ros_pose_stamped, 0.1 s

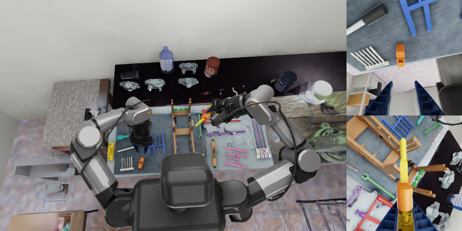R 390 -184 252, 17 53 -83, 68 55 49, 18. L 254 174 111, -48 11 -87, -27 -96 3, 32. Camera 21 -1 1133, 39 -1 -92, -6 -100 -2
right_pose: {position: {x: 0.3904, y: -0.1840, z: 0.2521}, orientation: {x: -0.377, y: -0.879, z: -0.290, w: 0.029}}
right_gripper: {position: 0.0179}
left_pose: {position: {x: 0.2542, y: 0.1742, z: 0.1115}, orientation: {x: -0.957, y: 0.136, z: 0.254, w: 0.022}}
left_gripper: {position: 0.0322}

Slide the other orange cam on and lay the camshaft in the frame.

right_pose: {position: {x: 0.3905, y: -0.1841, z: 0.2521}, orientation: {x: -0.377, y: -0.879, z: -0.291, w: 0.029}}
right_gripper: {position: 0.0000}
left_pose: {position: {x: 0.2501, y: 0.1784, z: 0.0739}, orientation: {x: -0.956, y: 0.137, z: 0.258, w: 0.032}}
left_gripper: {position: 0.0318}
